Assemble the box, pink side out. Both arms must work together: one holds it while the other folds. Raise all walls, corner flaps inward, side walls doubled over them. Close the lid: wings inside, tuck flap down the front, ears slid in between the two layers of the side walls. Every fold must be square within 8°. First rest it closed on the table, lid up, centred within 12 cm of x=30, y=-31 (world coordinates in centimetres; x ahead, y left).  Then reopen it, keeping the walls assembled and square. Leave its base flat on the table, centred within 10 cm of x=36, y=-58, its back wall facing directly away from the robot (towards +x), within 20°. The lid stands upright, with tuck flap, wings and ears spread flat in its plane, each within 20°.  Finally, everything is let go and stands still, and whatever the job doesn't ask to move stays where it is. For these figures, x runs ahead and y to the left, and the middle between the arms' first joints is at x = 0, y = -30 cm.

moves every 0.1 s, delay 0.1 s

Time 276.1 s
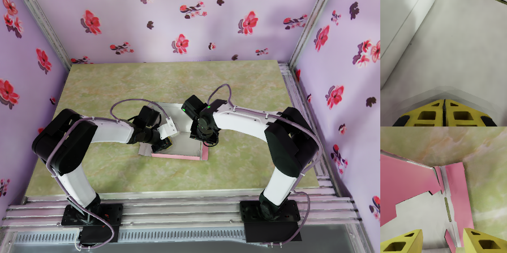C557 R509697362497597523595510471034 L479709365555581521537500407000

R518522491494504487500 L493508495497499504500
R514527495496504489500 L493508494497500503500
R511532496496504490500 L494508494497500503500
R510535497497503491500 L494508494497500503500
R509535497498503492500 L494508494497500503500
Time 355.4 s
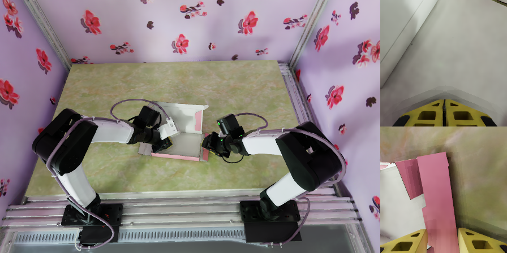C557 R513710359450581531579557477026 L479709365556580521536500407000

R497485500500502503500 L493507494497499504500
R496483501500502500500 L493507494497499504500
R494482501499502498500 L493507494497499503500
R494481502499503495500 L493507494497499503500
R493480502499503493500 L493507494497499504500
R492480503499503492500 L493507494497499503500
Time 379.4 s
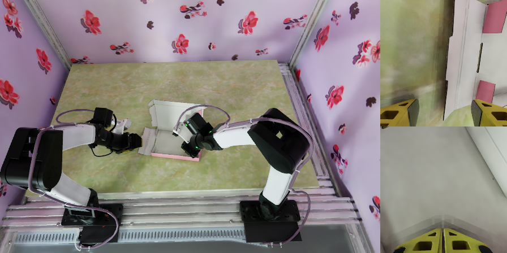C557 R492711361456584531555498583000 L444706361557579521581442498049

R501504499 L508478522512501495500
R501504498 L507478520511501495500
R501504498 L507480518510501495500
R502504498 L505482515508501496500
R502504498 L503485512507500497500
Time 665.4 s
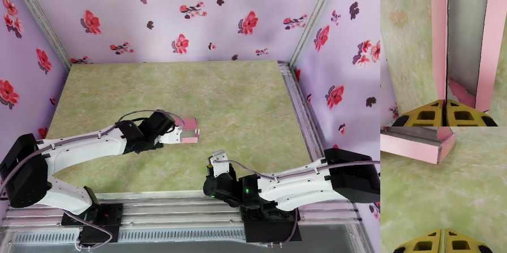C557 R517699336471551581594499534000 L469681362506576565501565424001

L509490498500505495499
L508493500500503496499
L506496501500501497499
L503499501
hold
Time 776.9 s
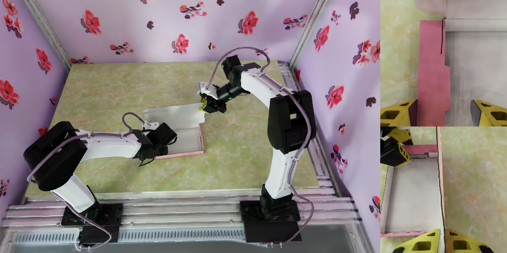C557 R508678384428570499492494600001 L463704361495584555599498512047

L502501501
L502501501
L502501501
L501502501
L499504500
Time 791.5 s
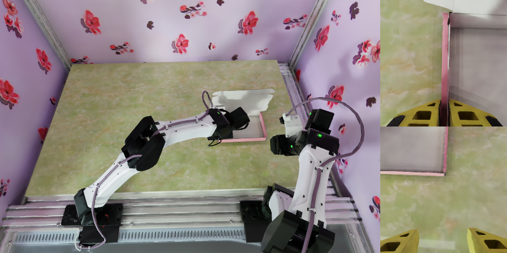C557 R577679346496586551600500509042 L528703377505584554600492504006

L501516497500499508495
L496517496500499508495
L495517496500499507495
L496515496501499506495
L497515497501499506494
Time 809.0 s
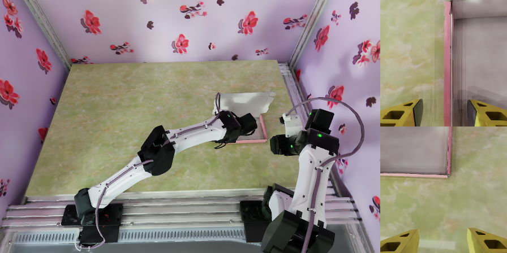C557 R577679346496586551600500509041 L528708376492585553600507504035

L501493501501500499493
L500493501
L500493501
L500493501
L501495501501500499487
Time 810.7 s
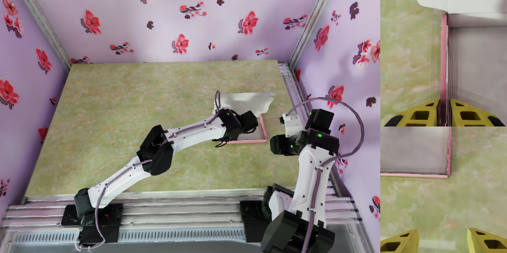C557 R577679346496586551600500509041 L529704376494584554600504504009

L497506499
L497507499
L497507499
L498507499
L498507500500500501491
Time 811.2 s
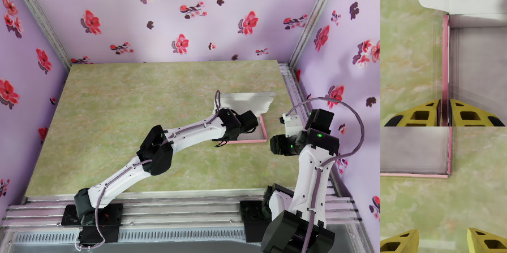C557 R577679346496586551600500509041 L529704376494584554600505504009

L498507500499500501491
L498507500499500501494
L499507499499500501495
L499507499499500501495
L499506499
L499506499
L499506499
L499506499
L499506499
L499506499
L499506499
L499505499
L499506499499500501505
L499505499
L499505499
L499505499
L499505499
L499505499499500501508
L499505499
L499505499
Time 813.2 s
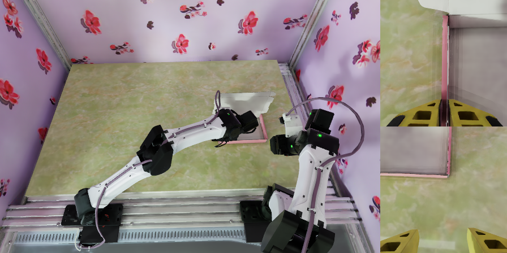C557 R577679346496586551600500509041 L529704376494584554600505504006

L499505499
L499505499
L499505499499500500514
L499505499
L500501499499500500496
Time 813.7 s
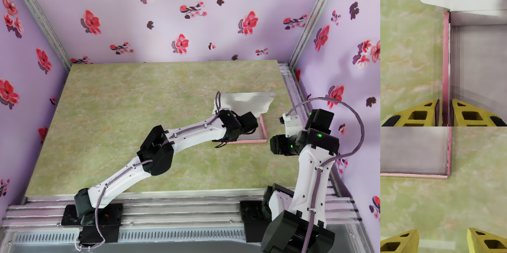C557 R577679346496586551600500509041 L528707376492584554600508504015

L506487502501500496490
L505487502500500496500
L505486501500500496500
L505487501500500496500
L504487501500500497500
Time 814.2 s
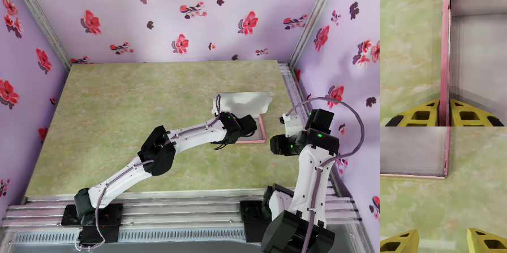C557 R577679346496586551600500509041 L528709376491584553600508504008

L503488502501500497509
L502489502501500498509
L500493501501500499505
L500493501
L500493501
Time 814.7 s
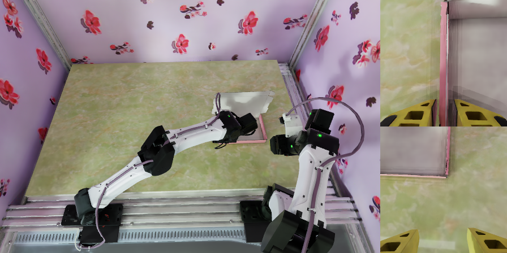C557 R577679346496586551600500509041 L529707376493585553600506504016

L500494501
L500494501501500499515
L500494501501500499515
L500494501501500499508
L502492501
L503491502
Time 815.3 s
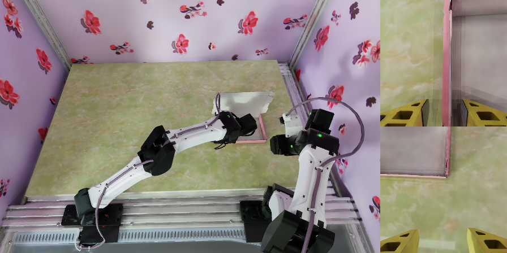C557 R577679346496586551600500509041 L528708375492585552600508504030

L503492502
L503493502501500499514
L502496501501500499514
L502497501501500499508
hold
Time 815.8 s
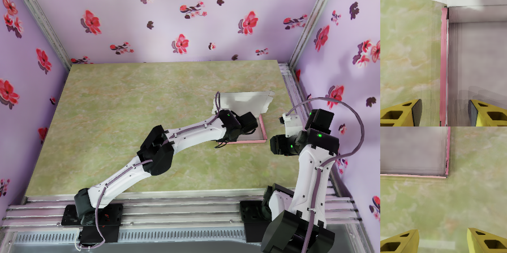C557 R577679346496586551600500509041 L529706376493584553600505504043

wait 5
L499502500
L499502500
L499501500
hold
hold
hold
L499499499
L499496499
L499490497500500501505
L500484496500500500505
L501477495
L500475495
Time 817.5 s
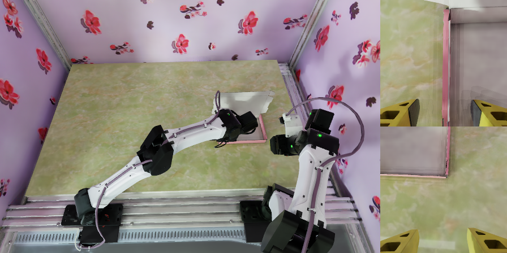C557 R577679346496586551600500509041 L529704376493584553600506504048

L499475493
L496483489
L493490482499499504500
L490498475498499505500
L488497468498499505500
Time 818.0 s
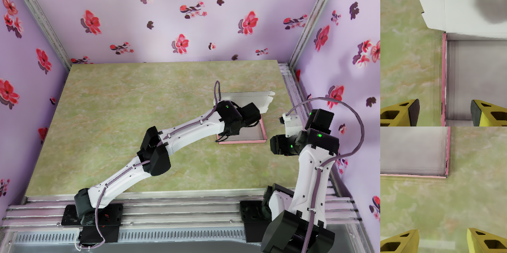C557 R577679346496586551600500509041 L529693374495584554600503504048

L491485467
L496474469502499496500
L497474471503498495500
L497478472503498495500
L496484472502498496500
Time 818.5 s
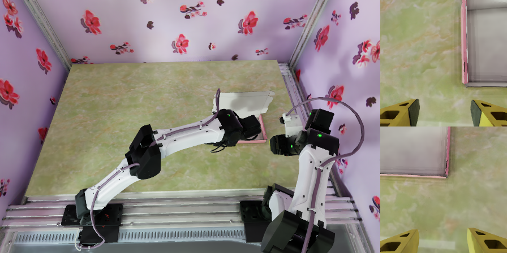C557 R577679346496586551600500509041 L523688361491585552600509502048

L496489474501498498500
L497489477502498497500
L498492485502497498500
L497495490501497499500
L499497496
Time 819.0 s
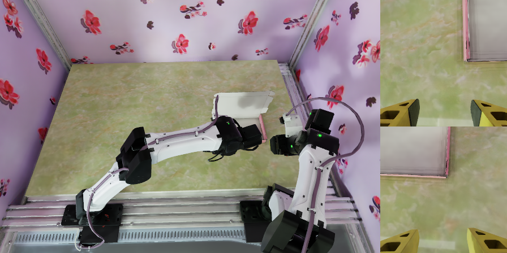C557 R577679346496586551600500509041 L522684352493585553600506502048

L498498498
L498498498
L498498498
L498498498
L498498498
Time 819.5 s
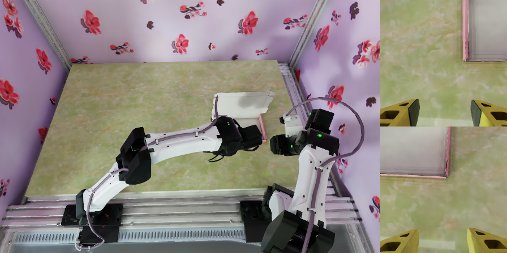C557 R577679346496586551600500509041 L522684352493585553600505504048

L498498498
L499498498
L500498498
hold
L501498500
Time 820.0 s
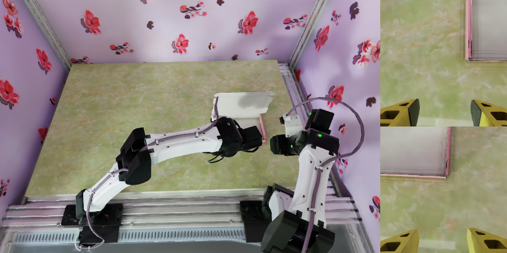C557 R577679346496586551600500509041 L521684351492584553600507505048

L502498501
L502499501
L502499501
hold
hold
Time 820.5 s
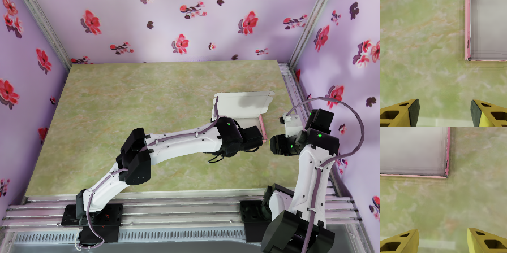C557 R577679346496586551600500509041 L521683351493584553600506505048

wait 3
L502502502500505500500
L503503503499510500500
L507506507498521500500
L511507509496530500500
L517508512495537498500
L522509515493542497500
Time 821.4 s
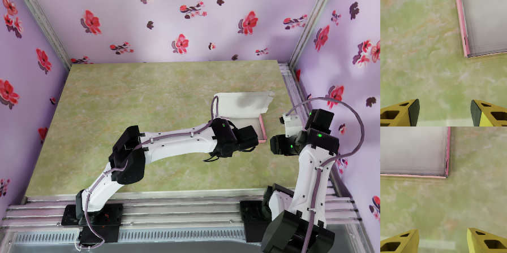C557 R577679346496586551600500509041 L520684352500585552598511482048

L526511514493546496500
L530511512492548496500
L531511509492550495500
L532510507492551495500
L529510505492552495500
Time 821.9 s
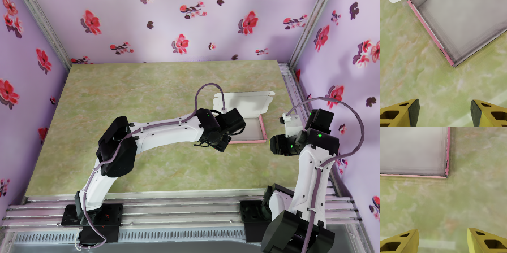C557 R577679346496586551600500509041 L525688359522590539577509437048

L528510504492552495500
L529512503492552494500
L532515504492552494500
L527522501491548496500
L520527496490544499500
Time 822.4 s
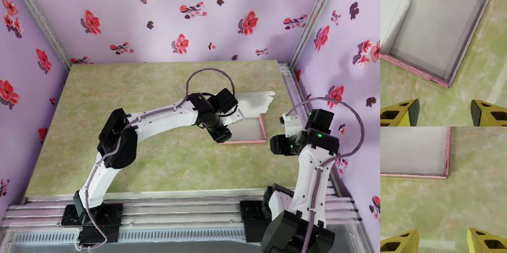C557 R577679346496586551600500509041 L530686365538590521538505408048

L513527490490533500500
L509525487491524500500
L508526486491516499500
L510528488492511499500
L512531491492507498500
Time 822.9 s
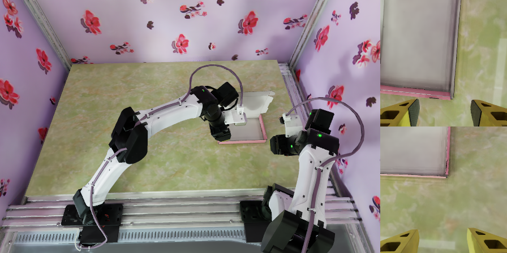C557 R577679346496586551600500509041 L533689366540591506510503401048

L514533493493506498500
L514531493493505497500
L516528494493505496500
L517526495494505495500
L518526495495504495500
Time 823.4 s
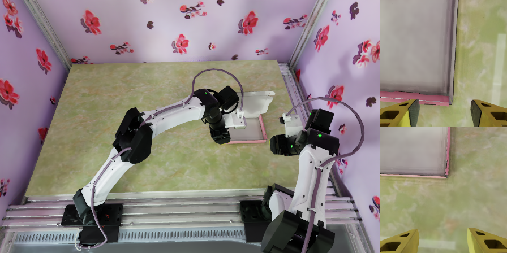C557 R577679346496586551600500509041 L533695366537593504508501400048

L519527495495504495500
L520529495495504494500
L521530495495504495500
L522530494495504494500
L521528493495504495500
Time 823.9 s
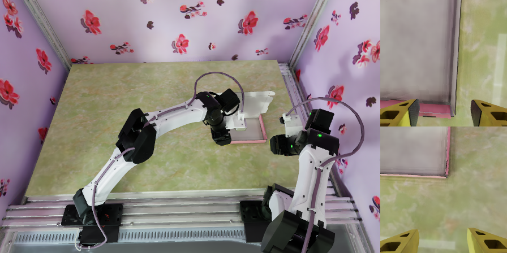C557 R577679346496586551600500509041 L535700366537593503508501400048

L520525493495504494500
L518521494495504494500
L517519494495504494500
L516518494495503494500
L515517494495503495500
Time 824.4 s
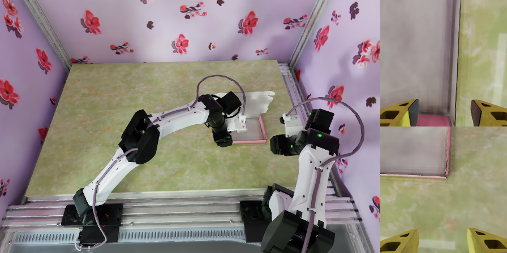C557 R577679346496586551600500509041 L537702366537593503508501400048

L515518494495503495500
L514518493495504495500
L512516493495503496500
L508509493496503496500
L506502495497502497500
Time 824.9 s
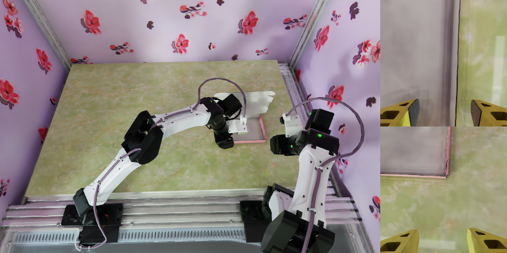C557 R577679346496586551600500509041 L539706366539592500506498400048

L503498497
hold
hold
L498501500
L498501500
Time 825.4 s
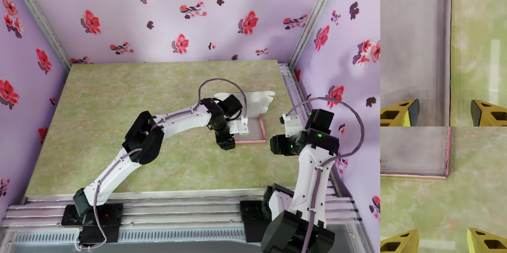C557 R577679346496586551600500509041 L541706365542591498505496400048

L498501500
L498501500
L498501500
L498501500
L498501500
L498501500
L498501500500500501494
L498500500500500501494
L499500500500500501483
L499500499500500501486
L499499499500500501478
L499499499500500501485
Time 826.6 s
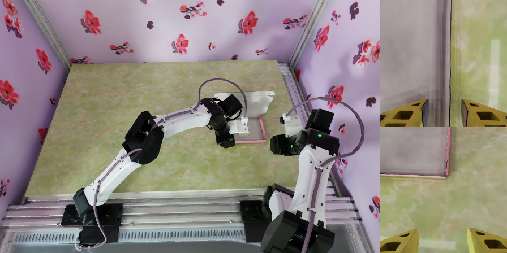C557 R577679346496586551600500509041 L541706365542591498504496400023

L499499499500500501485
L500499499500500501492
L500499498500500501495
hold
L501498500
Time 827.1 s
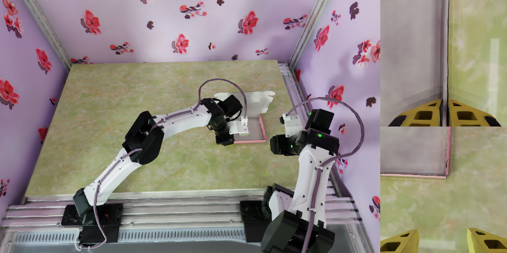C557 R577679346496586551600500509041 L540706364542591497504495400004

L500498501
L501498502
L501499502
L501499502501499500496
hold
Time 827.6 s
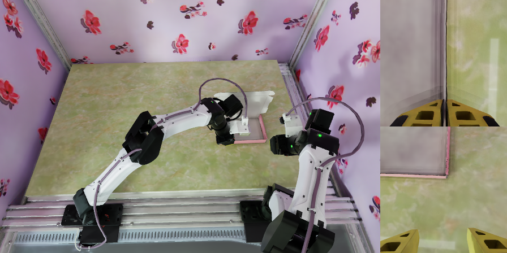C557 R577679346496586551600500509041 L541705364542591497504495400002

L500502501
L499502501
L500502501
hold
hold
L500502500500500500514
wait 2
L500501500500500499491
